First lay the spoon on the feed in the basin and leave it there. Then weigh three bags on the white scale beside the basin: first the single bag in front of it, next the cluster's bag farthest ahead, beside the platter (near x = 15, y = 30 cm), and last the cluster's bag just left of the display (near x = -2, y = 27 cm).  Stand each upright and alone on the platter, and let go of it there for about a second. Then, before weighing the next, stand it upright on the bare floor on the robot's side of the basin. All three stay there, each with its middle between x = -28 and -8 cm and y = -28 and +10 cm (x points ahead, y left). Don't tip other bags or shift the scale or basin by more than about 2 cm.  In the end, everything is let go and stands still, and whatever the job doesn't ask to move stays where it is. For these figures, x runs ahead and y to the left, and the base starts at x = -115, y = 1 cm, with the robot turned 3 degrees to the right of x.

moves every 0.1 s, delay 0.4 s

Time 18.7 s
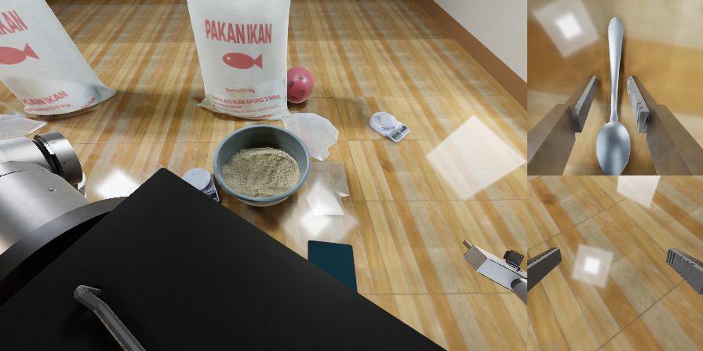C555 R662674300539568562582504443092e595631192 L461737332533594505517500401027e387626291 E534554

L500500500500500500495
L500489500
L500479500
L500468502
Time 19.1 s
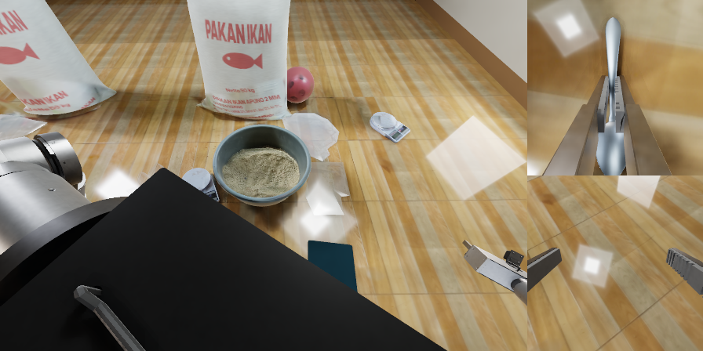C555 R662674300539568562582504443092e595631192 L461737332533594505517500401006e387626291 E534554

L500459502
L501451505502500502495
L502445508503500503495
L503443510503499502495
L503443510503499502495
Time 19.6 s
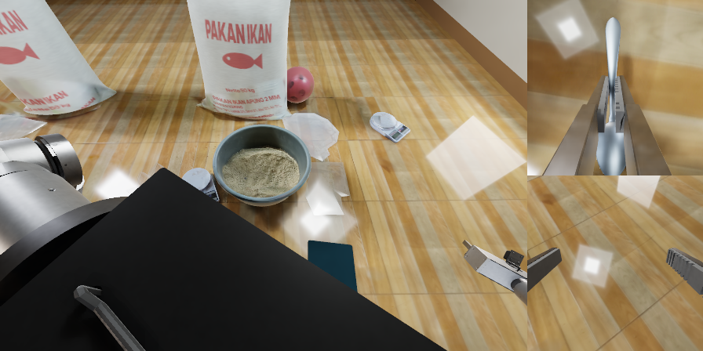C555 R662674300539568562582504443092e595631192 L462728333534594505517500401006e383624291 E534554

L507447518504499503495
L510450526504499503495
L517467541504499503495
L521484552505499503495
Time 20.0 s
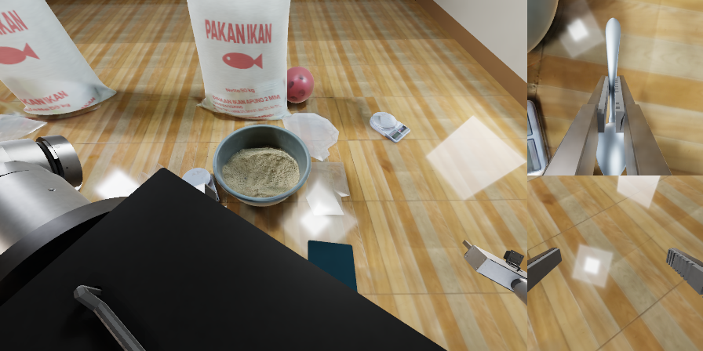C555 R662674300539568562582504443092e595631192 L463701336531595509517504402006e380622293 E534554

L523492556505499503495
L524498556504499503495
L525499557504499502495
L524499557505499502495
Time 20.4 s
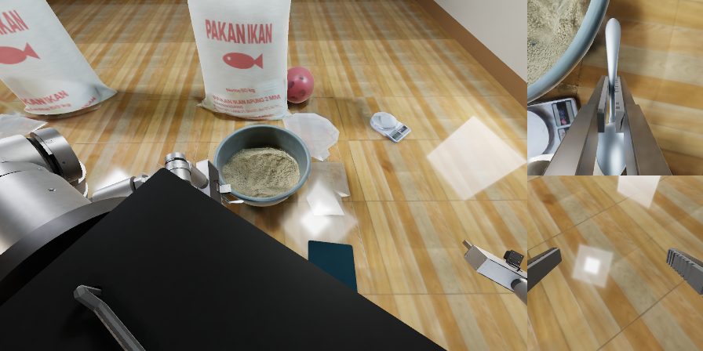C555 R662674300539568562582504443092e595631192 L468684350526595515518511402006e387623305 E534554

L524502556505499502495
L524505556505499503495e535488532
L521522546503499502495
L517538537502500501495
